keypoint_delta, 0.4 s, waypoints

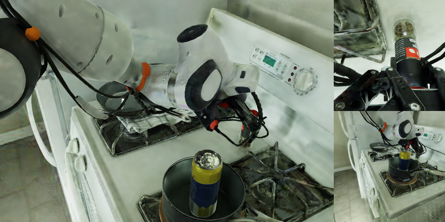R 230 511 656, 53 83 17, -30 -1 95, 40. Camera 594, 0 58 81, 100 0 0

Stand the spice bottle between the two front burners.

R498487496487500537511501461
